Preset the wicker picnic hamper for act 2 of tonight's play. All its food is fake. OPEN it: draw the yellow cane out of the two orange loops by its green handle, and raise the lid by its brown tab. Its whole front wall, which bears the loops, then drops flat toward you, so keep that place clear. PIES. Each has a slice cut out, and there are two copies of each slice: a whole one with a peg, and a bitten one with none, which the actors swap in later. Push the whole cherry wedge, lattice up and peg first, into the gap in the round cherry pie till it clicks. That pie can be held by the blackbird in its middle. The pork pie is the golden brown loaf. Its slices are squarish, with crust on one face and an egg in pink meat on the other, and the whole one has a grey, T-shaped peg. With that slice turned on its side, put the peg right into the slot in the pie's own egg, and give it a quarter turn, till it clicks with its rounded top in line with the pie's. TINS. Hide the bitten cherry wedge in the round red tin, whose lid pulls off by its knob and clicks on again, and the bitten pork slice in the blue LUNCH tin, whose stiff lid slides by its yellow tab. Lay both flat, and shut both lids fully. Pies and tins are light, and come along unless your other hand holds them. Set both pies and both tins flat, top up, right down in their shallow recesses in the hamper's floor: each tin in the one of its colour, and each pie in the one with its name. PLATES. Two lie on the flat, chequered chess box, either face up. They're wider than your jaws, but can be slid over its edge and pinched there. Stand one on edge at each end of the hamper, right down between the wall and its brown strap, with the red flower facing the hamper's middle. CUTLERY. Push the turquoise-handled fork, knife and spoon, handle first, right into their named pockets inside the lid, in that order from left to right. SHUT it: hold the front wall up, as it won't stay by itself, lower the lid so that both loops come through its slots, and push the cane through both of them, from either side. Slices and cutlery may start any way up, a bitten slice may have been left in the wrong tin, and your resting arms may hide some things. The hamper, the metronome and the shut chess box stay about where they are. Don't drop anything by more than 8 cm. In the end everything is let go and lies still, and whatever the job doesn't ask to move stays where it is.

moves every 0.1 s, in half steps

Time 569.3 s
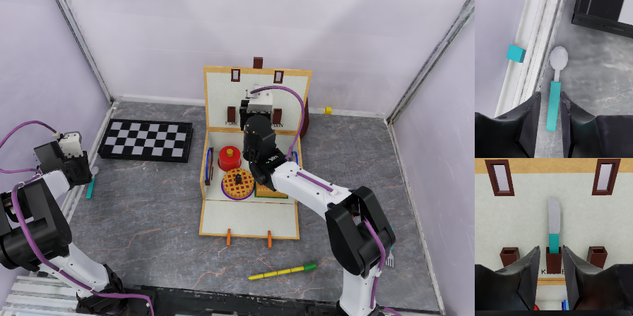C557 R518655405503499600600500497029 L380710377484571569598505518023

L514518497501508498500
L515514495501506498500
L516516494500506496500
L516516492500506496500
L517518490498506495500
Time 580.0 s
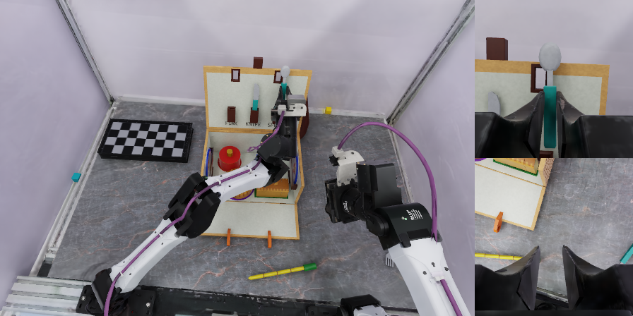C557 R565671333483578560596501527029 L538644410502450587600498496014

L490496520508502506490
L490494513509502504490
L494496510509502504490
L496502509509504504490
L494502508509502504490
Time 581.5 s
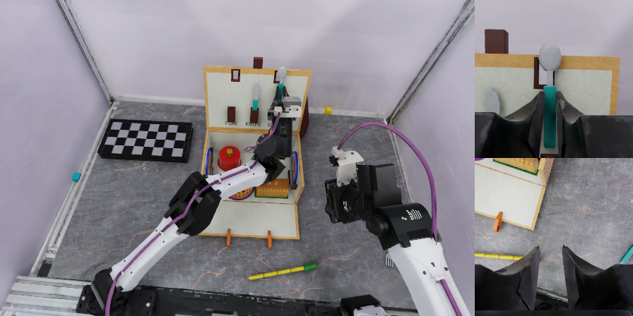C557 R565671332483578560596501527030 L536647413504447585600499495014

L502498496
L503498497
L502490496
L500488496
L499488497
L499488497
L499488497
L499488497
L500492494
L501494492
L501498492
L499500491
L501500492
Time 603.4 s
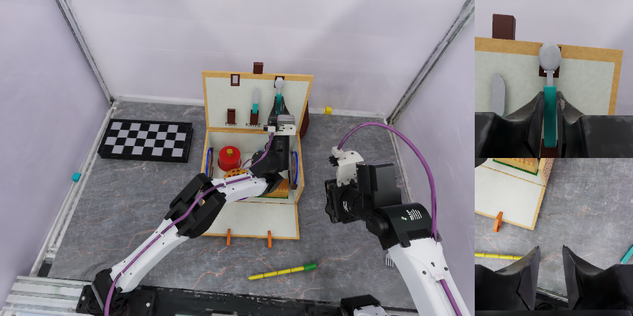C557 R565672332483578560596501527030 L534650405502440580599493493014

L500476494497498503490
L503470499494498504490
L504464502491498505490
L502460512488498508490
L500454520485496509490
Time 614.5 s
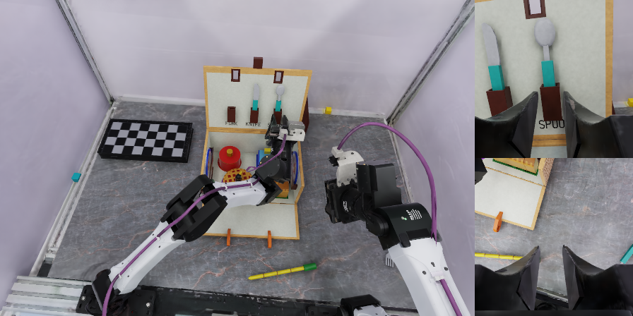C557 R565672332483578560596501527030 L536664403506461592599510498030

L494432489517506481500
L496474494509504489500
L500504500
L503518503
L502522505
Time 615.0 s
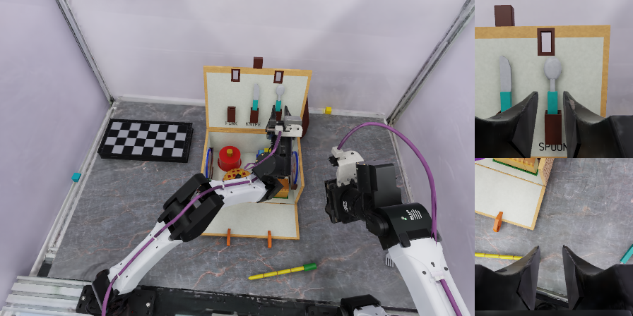C557 R565672332483578560596501527030 L536655402505453588600503496030

L504522506
L504522506
L502522505
L502522505
L502522505
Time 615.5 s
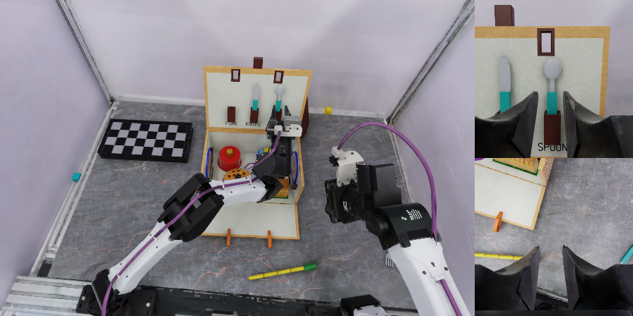C557 R565672332483578560596501527030 L536655402505453588600501495030

L503522503
L503520503
L503518503
L501510503
L499504502
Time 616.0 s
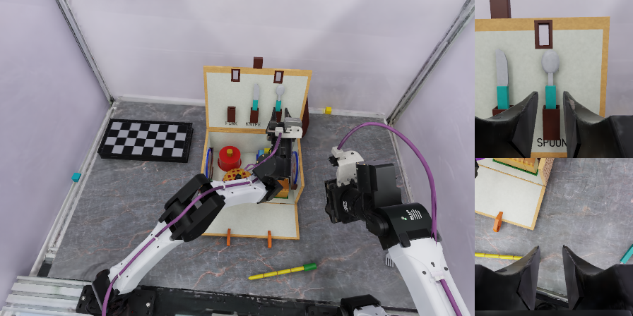C557 R565672332483578560596501527030 L536657402506454589600503495030

hold
hold
hold
R525518497496506500511
R551534493489512500511
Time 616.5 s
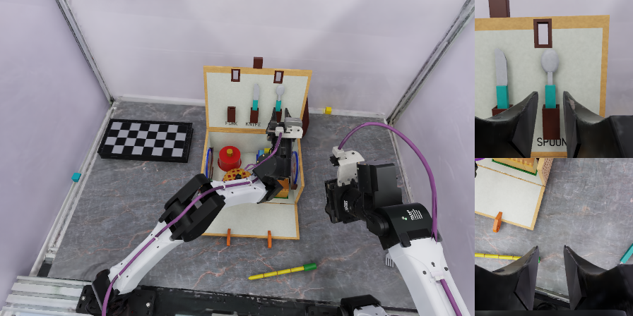C557 R567672333484579560597501525036 L536658402506455589600503495030

R558542491487514501508
R561550489484512502500
R559554488484510502500
R564560487482510501500
R547548491487506501500
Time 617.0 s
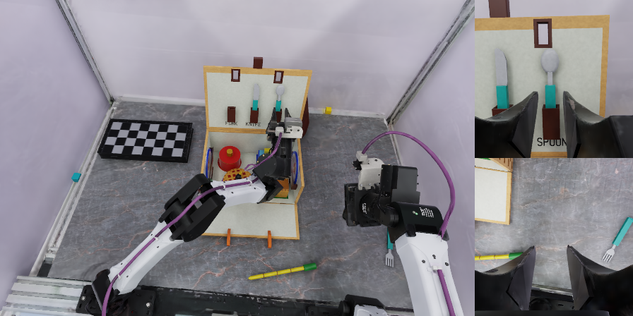C557 R582681331493584554599502510040 L536658402506455589600503495030

R546544493488504502500
R550544495488506502500
R566552493486512503500
R552546494487510501500
R551548493488510502500
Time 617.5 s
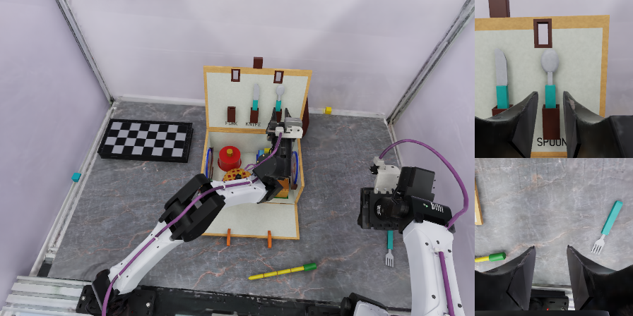C557 R594688329498589546600503500040 L536658402506455589600503495030

R553546492488510502500
R567554491487514501500
R556546491487512501500
R551548491487510501500
R557548489487512501500
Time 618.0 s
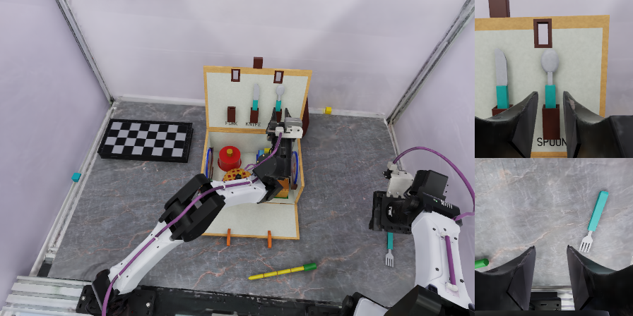C557 R605696328501592540599503489040 L536658402506455589600503495030

R571556486483518499500
R578560480480520500500
R572554484483518499500
R557538489487514499500
R550526495490510498500
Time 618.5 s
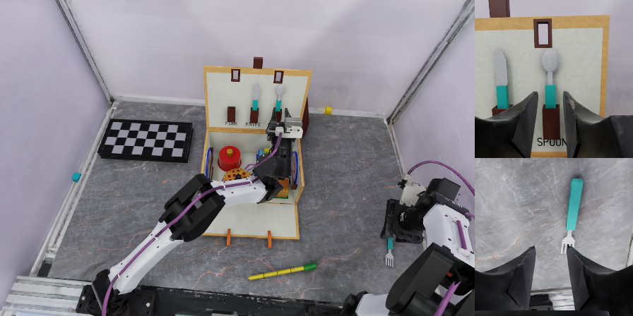C557 R617708324503596527597504476040 L536658402506455589600503495030

R544518499493508497500
R543514501495508496500
R532506500497506497500
R523506501
R518506503
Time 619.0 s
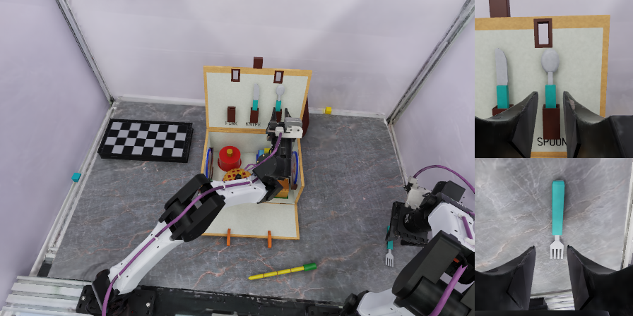C557 R622711323504597524596503471040 L536658402506455589600503495030

R516512502499500497500
R513512499
R508516497
R504518495
R502520494
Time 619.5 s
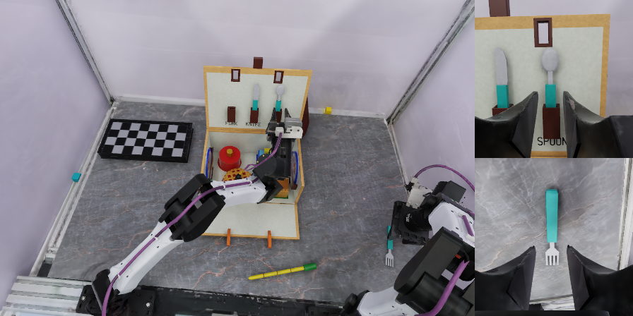C557 R624713325506597525596501471040 L536658402506455589600504495030

R498520490
R495518487494500504500
R495512487494500504500
R495512487494500504500
R495510487494500504500
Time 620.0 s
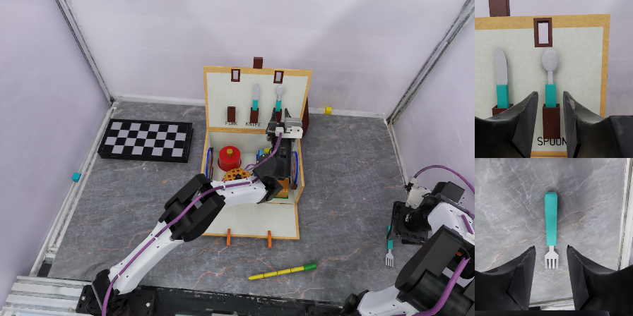C557 R624714325506597525596501471040 L536658402506455589600504495030

R495508487
R495508487
R494506489
R493506491
R493504491
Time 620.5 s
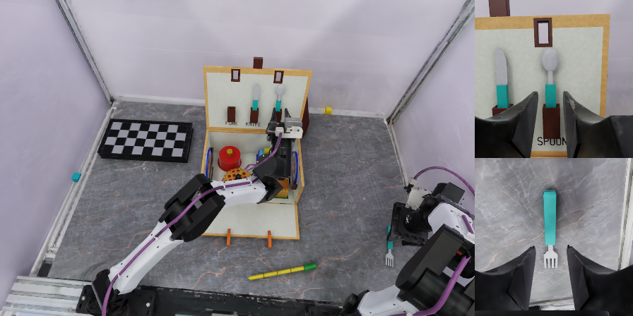C557 R624715324506597524596502471040 L536658402506455589600504495030

R494502493
R495500496
hold
hold
hold
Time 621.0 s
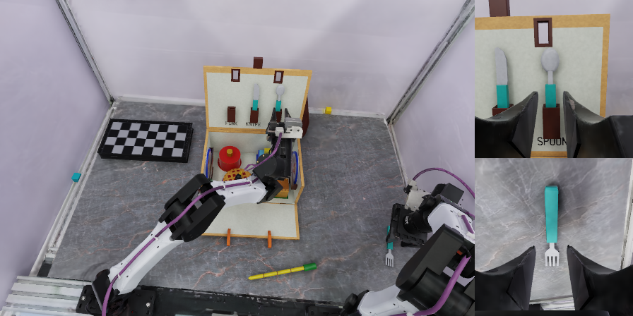C557 R623715323505597523596502471040 L536658402506455589600504495030

hold
R501504503503502499500
R503510503
R504518502
R508522508504500495500
R511518509506500496500
R511516511506500496500
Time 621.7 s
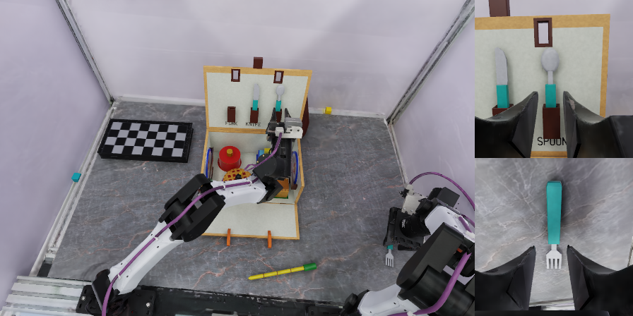C557 R622719322504598522596503471040 L536658402506455589600504495030

R512514512506500496500
R511516511506500496500
R509516510
R509516510504500495500
R510514513504500495500
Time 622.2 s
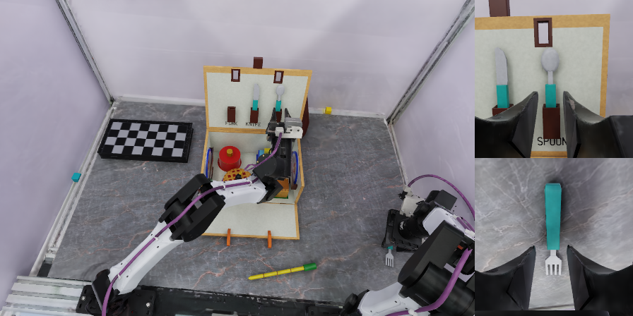C557 R622722322504598522596503471040 L536658402506455589600504495030

R510512513504500495500
R508506512506500496500
R508502512506500496500
R508500512506500496500
R510498513506500496500
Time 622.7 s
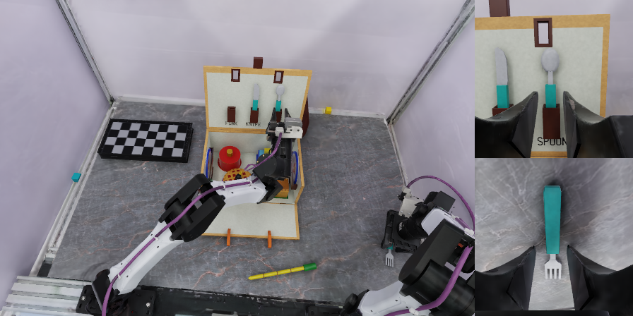C557 R623723322504597522596502470040 L536658402506455589600504495030

R508498512506500496500
R507498509
R504498506
R503498503
hold
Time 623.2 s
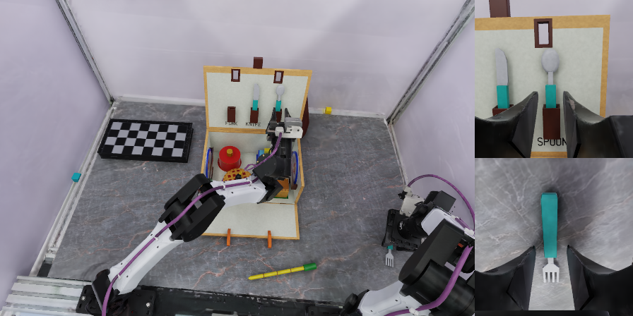C557 R624723323506597524596501471040 L536658402506455589600503495030

hold
hold
R500498500499500502460
R498498499499500502460
R497498501499500502474
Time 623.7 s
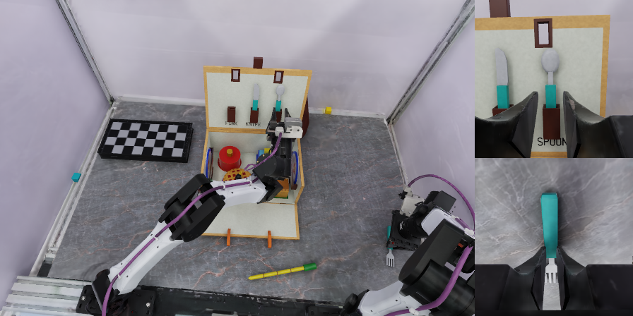C557 R624723323506597524596501470014 L536658402506455589600503495030

R497498501500500500486
R499498502500500500486
R500498500500500500486
R499498502
R499498502
R497498501
R500498500
R497486497497500501490 L491512501490500504500
R493474495 L480526502479502509500
R472454490497494503490 L468528500468504510500
R456436486497488501490 L463520495463508511500
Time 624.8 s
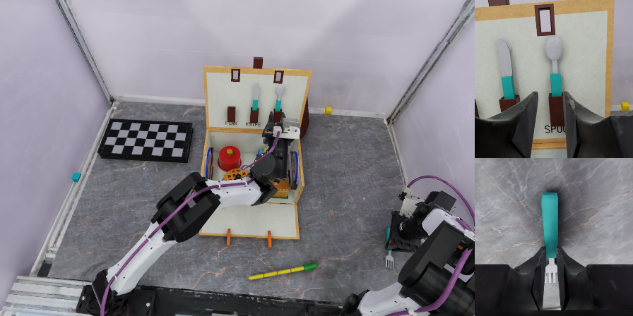C557 R621721321504598522596503471014 L533660400510464593599509493030

R454434492500486500490 L466516499467506506500
R438442494500480500490 L464518498467506506500
R425456493499478502490 L465530496467506506500
R411462491497474501490 L463546491463506511500
R429476488497480501490 L474540496471504507500
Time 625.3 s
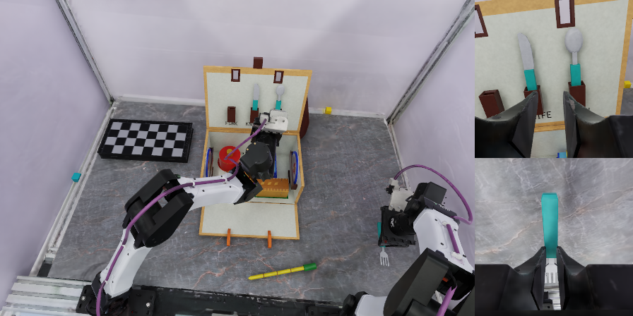C557 R610710321502597524599501485014 L525659397513481597599511488030

R425486482495482502490 L474530494474506506500
R423490483494484504490 L472532490474506506500
R407488485495480502490 L463538485470508509500
R429488488496486500490 L472528490476506505500
R431490489496488500490 L472524489476506505500
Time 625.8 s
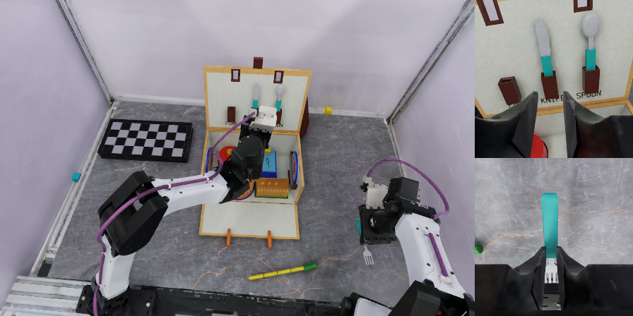C557 R595705321498597525600502501014 L518659394516494599598511485030

R430494492496488500490 L471530486474506505500
R412492498496482498490 L463540478470508509500
R434492497498488499490 L471536486475506507500
R437492500499488497490 L468532484476506505500
R438492504499488497490 L467534480474506506500
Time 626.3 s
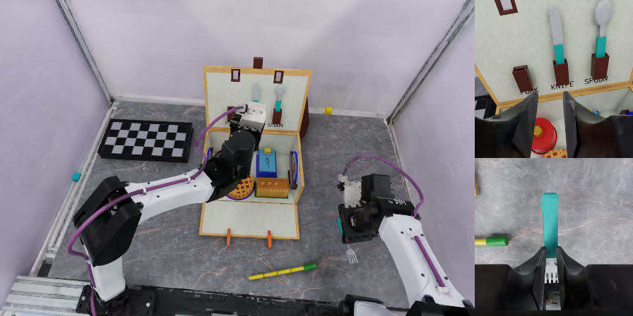C557 R581704321494597524599503515014 L511659390519506598597512480030

R418490514500482496490 L459542474470506509500
R433488516501486498490 L467534480475506507500
R436486523503488497490 L463532478474506505500
R436488530503486497490 L461540475472506506500
R420488532503480497490 L455546468468506509500
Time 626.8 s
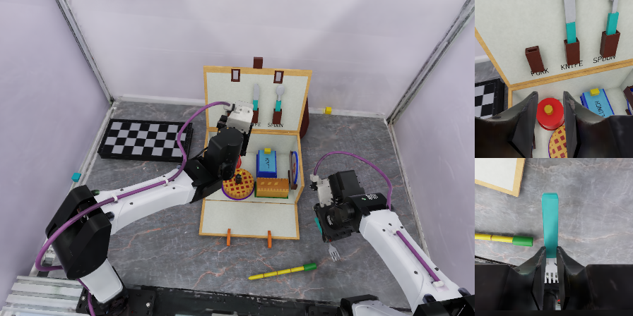C557 R566703323490597521595503531014 L503659384522519596596512475030

R433490531505484498490 L463540474473504508500
R433490535505486498490 L460538471474504506500
R429492540507482499490 L457542467471506507500
R414492546509476499490 L447548461468506509500
R429494542509482499490 L457540469473504508500
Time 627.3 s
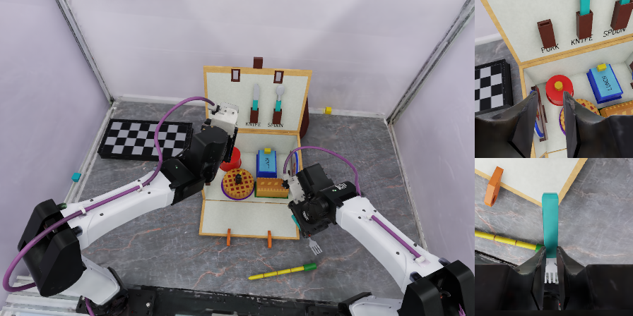C557 R552702326487598517588504547014 L494660377524532592595511471030

R428496544509482499490 L458538465471504507500
R424498547508480501490 L457540463471504507500
R409500551508474501490 L447546456466506508500
R425500545510478502490 L455542466473504508500
R424502547510474502490 L454540464473504508500
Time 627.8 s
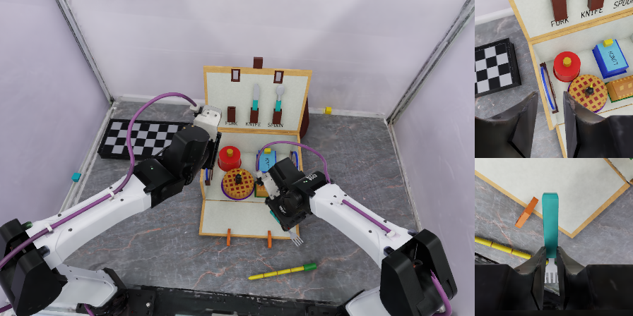C557 R539703331485598515581503559014 L485661370526543586594509467030

R424504548510470502490 L456542460471504507500
R410508556508464501490 L446548452466506510500
R430506544508472501490 L458540465474504506500
R432510543507472503490 L456538460473504508500
R434510544507470503490 L452544454470506509500
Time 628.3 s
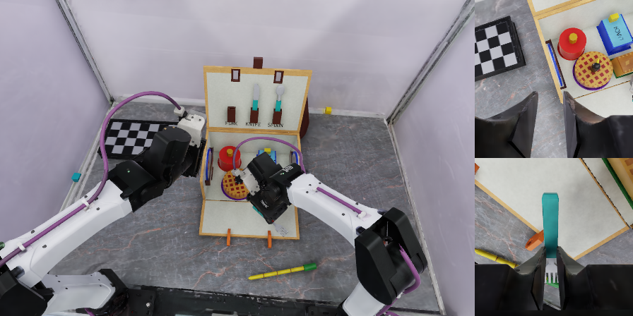C557 R528706338483598514570502571014 L475662363528553580593507463030

R429512546507470503490 L448546453468506509500
R430518543506470502490 L440542447468506509500
R438518539505472504490 L439542442468506510500
R451512536505476504490 L450542449469508511500
R460518529505480504490 L446544447469508511500
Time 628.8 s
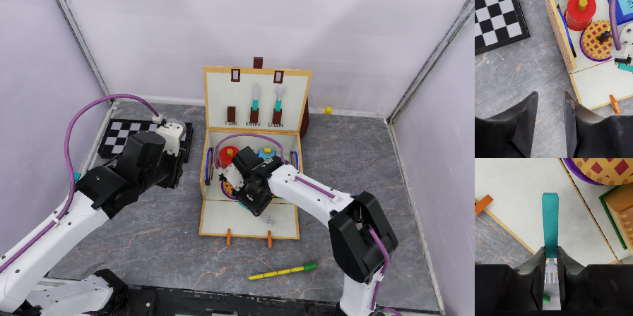C557 R519709344481598511560502580015 L464663353528563572592502462030

R466522520505484504490 L447544450469510511500
R470518516505488504490 L458540461474508511500
R472520515507490505490 L463534465478508511500
R475518513507494505490 L469532470481508509500
R478516512507494505490 L474532479481508509500
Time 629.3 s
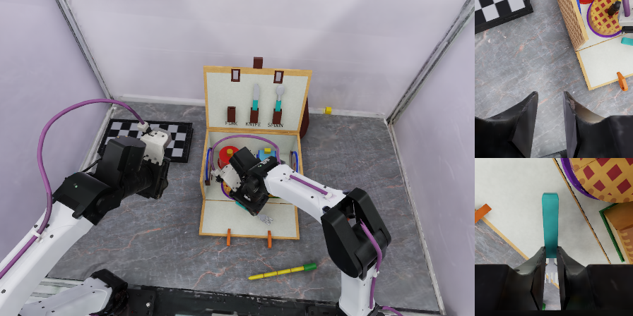C557 R517712346480597511556502583015 L455665346528570566592501460030

R482516508506494502490 L475528481484506508500
R486516503 L480528485484506508500
R487514499 L481526488484506506500
R488514497 L483524489486506507500
R490514498 L485524489487506505500
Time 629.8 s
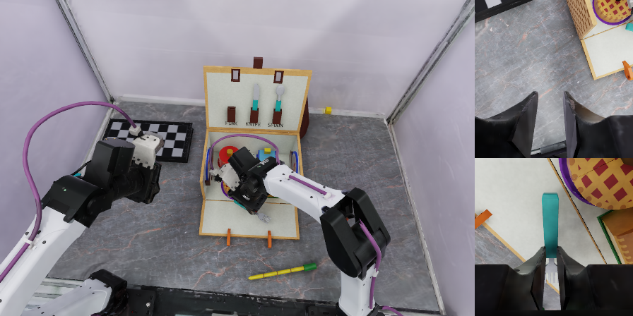C557 R515712347479597513555501583015 L450666343527573563591501459030

R493514497 L488524488487506505500
R496512498 L492524494487504505500
R500506500 L492524494487504505500
L492524494487504505500
L493524495487504505500
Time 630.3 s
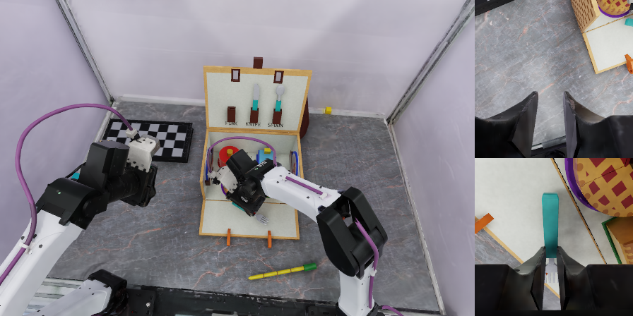C557 R515714346479597512554501584015 L448667341527574561591500459030

L496522498487504505500
L500522500490504504500
L501520503490504504500
L500520504490504504500
L500520504490504504500
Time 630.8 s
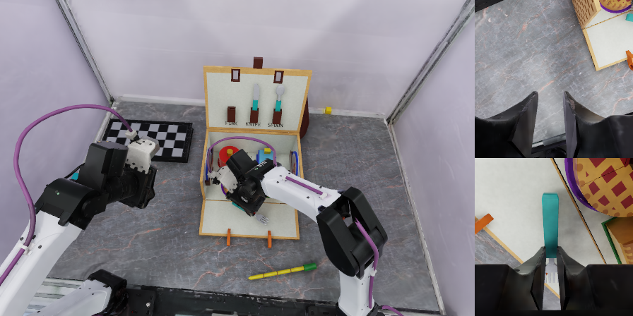C557 R514714346479597512554501584015 L448668340527576559591500458030

L500518504492502503500
L502512505495502502500
L501504503
hold
hold
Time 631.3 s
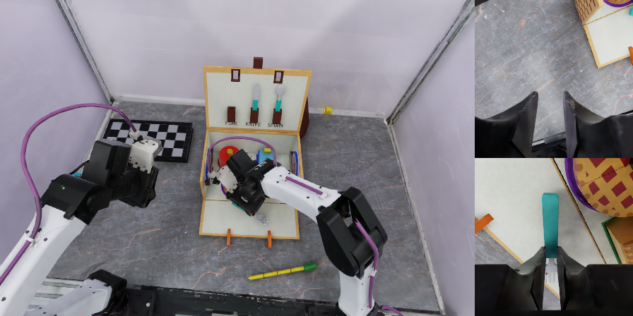C557 R515714346479597512554501584015 L448669340527578556590500457030

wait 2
R500506500
R500512500
R500518500
R500524500
R499526502
R497524501
R497524503
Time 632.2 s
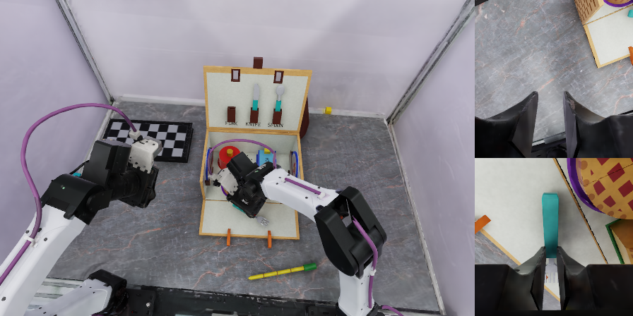C557 R515717346479597512554501584015 L448670340527578556590500457030

R497524503
R497524503
R498520504
R498516504
R498512504
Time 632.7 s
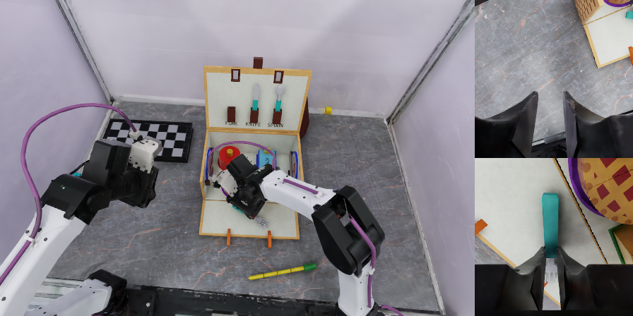C557 R515719346479597512554501584015 L448670340527578556590500457030

R498510504
R499510502
R499510502
R500510500
R500506500
